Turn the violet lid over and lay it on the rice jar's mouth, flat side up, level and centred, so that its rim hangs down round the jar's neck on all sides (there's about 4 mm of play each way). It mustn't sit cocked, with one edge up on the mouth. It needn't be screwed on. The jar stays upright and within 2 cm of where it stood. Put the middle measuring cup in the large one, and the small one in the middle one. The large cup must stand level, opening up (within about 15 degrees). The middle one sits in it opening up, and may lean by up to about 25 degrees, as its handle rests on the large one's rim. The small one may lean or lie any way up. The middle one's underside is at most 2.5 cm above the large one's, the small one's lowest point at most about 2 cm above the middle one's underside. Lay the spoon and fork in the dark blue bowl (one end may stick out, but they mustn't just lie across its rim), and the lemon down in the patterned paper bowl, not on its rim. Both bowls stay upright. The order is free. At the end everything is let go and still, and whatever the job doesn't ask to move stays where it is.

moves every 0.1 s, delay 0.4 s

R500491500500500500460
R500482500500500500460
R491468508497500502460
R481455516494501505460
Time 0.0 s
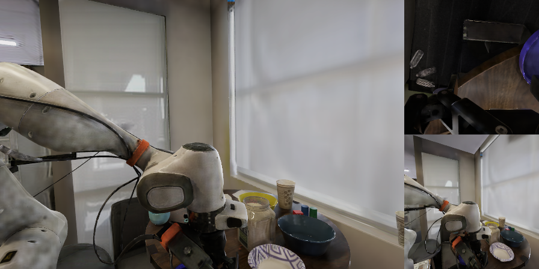C505 R506606358510599512438497578087e389498339

R473454522491502507469
R469457523490502507478
R473467517491502505487
R478475512493502504500
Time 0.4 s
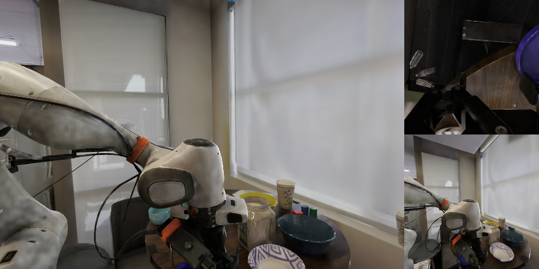C505 R505601361507599511438496578057e387498339

R487484505495502503500
R493490500496502502500
R497494497497501501500
R498495497
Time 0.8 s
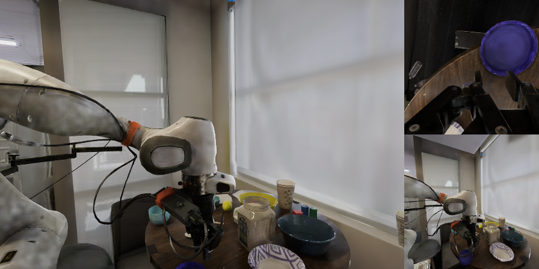C505 R498591368502600504438498579035e382499339

R498495497
R498495498
R499495499
R499496500
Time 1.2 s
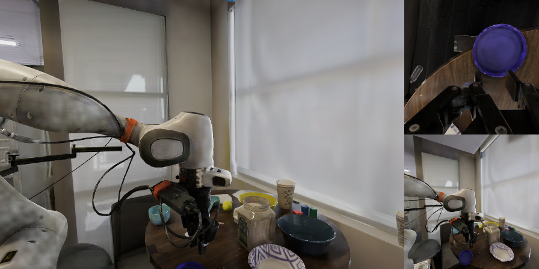C505 R496589369500600501439499579035e381499339

R499498500
hold
hold
hold
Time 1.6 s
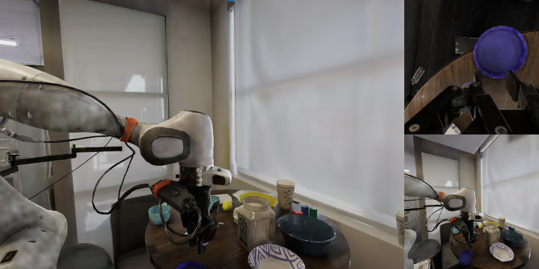C505 R495588369500600500439500580035e381499339

R498509495500504500500
R498518490500508500500
R496533482500517500500
R496544475501525499500
R499549478501521498500
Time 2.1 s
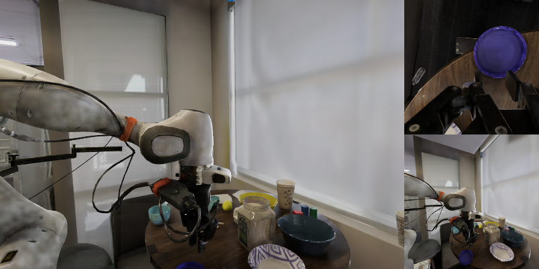C505 R495588369500600499440500580035e381499339

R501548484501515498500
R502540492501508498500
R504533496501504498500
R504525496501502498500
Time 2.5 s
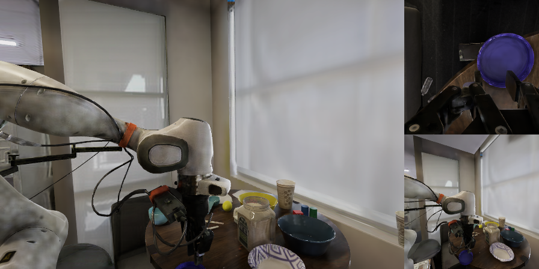C505 R493597364498600499456500590035e381499340

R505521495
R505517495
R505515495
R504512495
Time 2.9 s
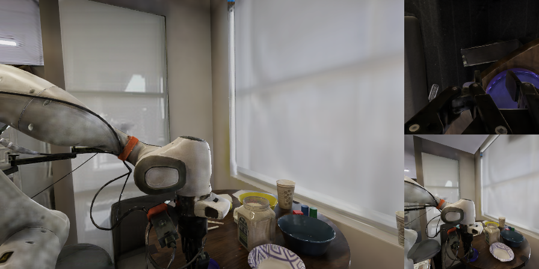C505 R493606363498600499461500592035e383498341

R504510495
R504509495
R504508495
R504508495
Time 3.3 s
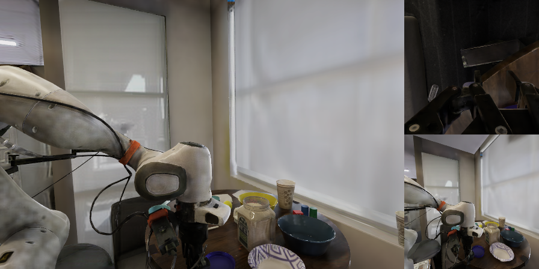C505 R493608363498600499462500592035e384498342

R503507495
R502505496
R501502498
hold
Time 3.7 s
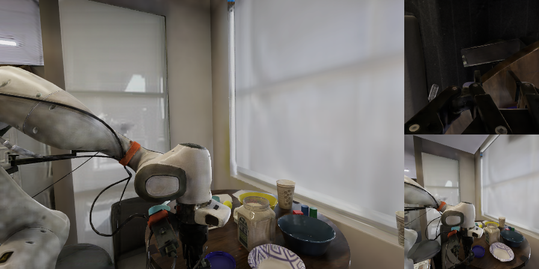C505 R493609363499600500462500593035e384498342

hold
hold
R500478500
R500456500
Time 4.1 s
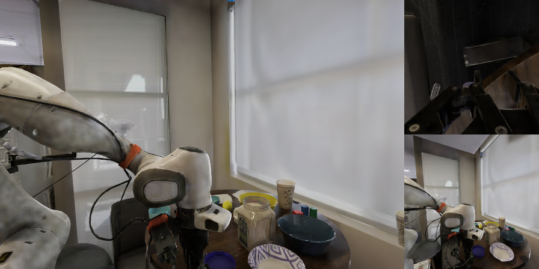C505 R494611362500600500463500593035e385498342

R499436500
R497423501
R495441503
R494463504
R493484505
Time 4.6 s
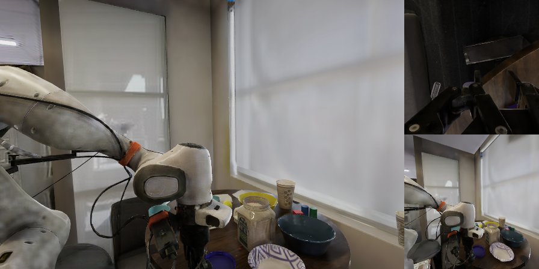C505 R495606361501600500463500593035e383498342

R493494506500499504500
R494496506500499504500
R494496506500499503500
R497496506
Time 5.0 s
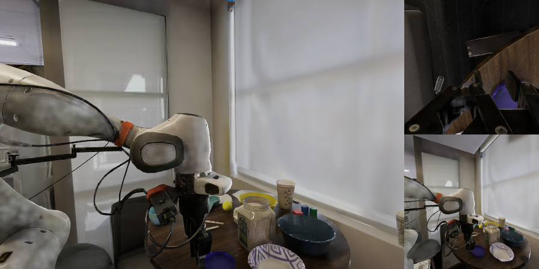C505 R495590360503600500463502593035e377500340

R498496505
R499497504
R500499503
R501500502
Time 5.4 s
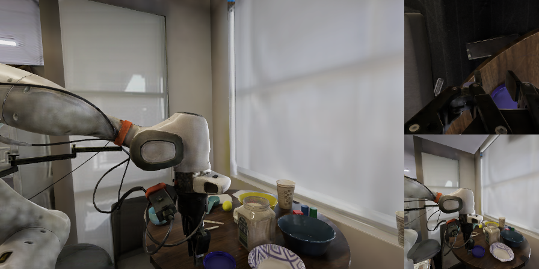C505 R494590361501600499462502593035e377500340

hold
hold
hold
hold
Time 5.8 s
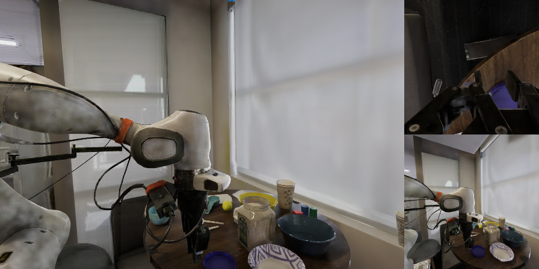C505 R494589362500600499462501593035e377500341

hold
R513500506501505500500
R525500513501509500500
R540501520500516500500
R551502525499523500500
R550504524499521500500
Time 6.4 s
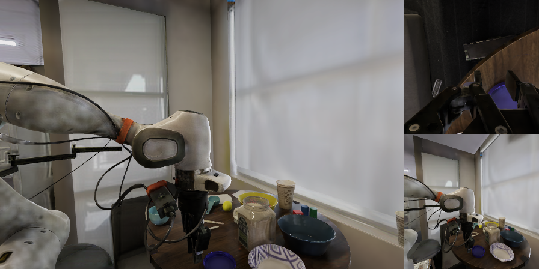C505 R494589362500600500462500593035e379499341

R545505521499518500500
R531505513499512499500
R520503506499508499500
R511501503499505498500
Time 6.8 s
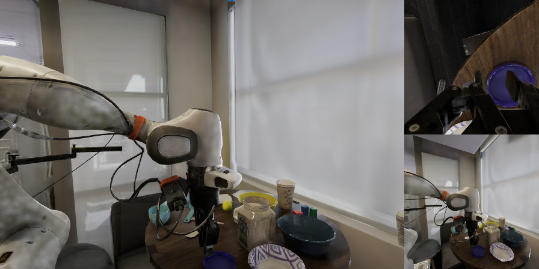C505 R504588368499600501478499597035e387497344

R506499501500504498500
R504499501500503498500
R503499501500503498500
R502500501500502498500
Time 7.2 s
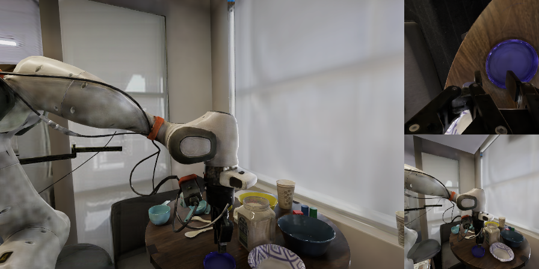C505 R511589370498600500485500599035e397495347

hold
hold
R500501498
R499502498
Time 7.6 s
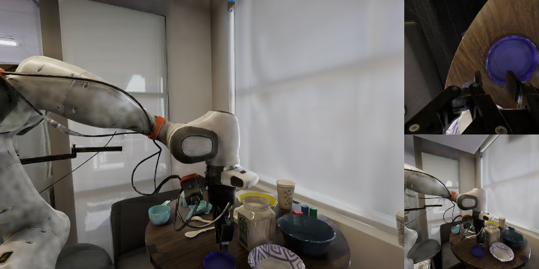C505 R512589371499600500487500599035e397495348

R499502498
R498502498
R498502498
R498501498
